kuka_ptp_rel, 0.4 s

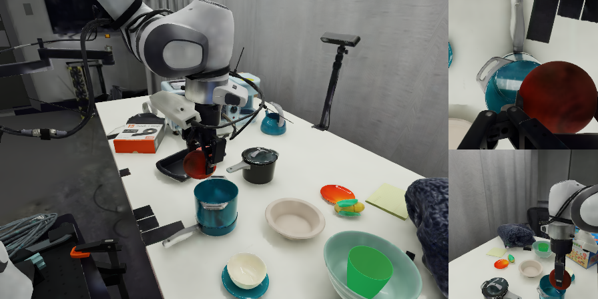R joints 21 -1 -11 -143 8 139 -8, 438 90 178, -9 9 -99, -19 98 10, 72. Camera 237 -435 519, 40 78 -47, 89 -45 0

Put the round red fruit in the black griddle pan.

PTP_REL {A1 4.85, A2 6.68, A3 6.48, A4 6.91, A5 5.19, A6 0.20, A7 0.88}
GRIP(31.6)
